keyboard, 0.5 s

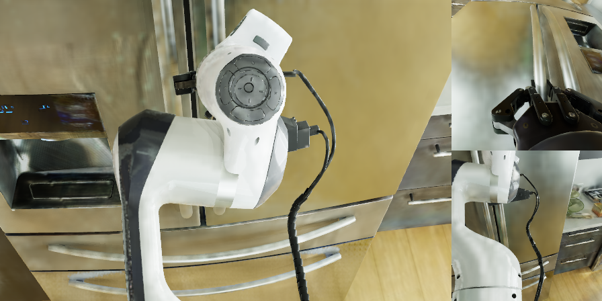R -12 819 602, -10 77 63, -98 1 -18, 28. Camera 1414, 0 87 50, 100 0 0

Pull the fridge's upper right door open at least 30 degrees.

> d36 s66 q7 x27
